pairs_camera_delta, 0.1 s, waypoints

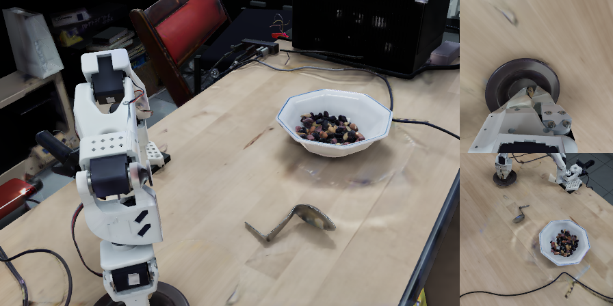R -85 168 472, 12 93 36, 23 33 -92, 14. Camera 430, -7 -82 -57

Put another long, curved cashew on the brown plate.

position x=+0 y=-2 z=-2 rotation rx=-0.3 ry=-0.1 rz=-0.1 grip=-2
